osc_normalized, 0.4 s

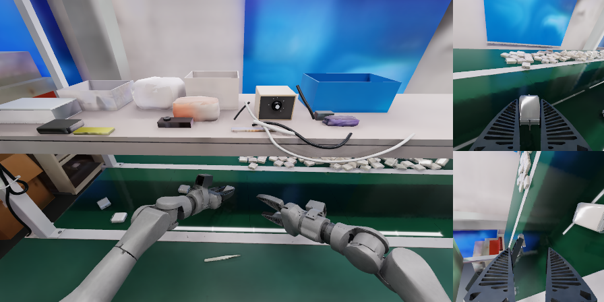R 531 -111 96, 71 58 -39, -26 -30 -92, 71. L 650 26 60, 72 -54 -45, -52 -84 17, 40. Base. Camera 50 24 658, 84 1 -54, 0 -100 -1

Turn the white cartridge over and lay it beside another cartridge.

[0.023, 0.123, 0.101, 0.378, 0.218, -0.099, -0.20, -0.107, -0.013, 0.137, -0.349, -0.035, -0.106, 0.42, 0.000, 0.000, 0.000]
